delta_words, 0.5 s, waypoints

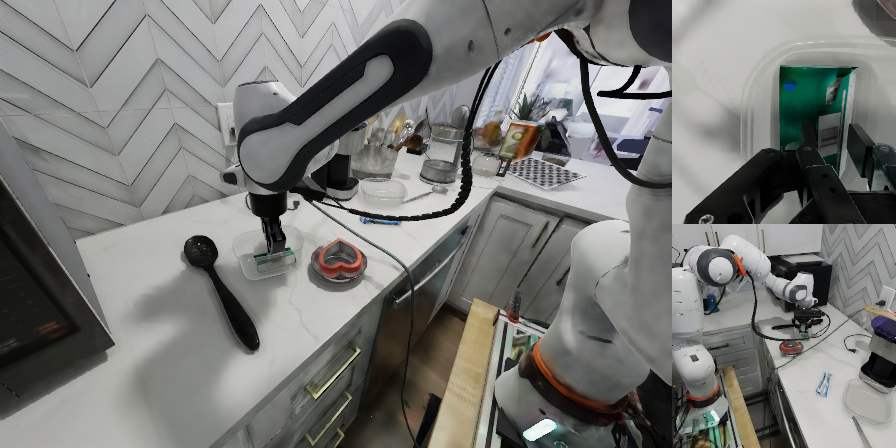R -122 371 454, 0 100 1, 44 0 -90, 29. Camera 408, 3 53 85, 100 -6 0

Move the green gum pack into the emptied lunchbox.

R right 5 up 7 near 14 tipnear 11 tipright 5 close 1
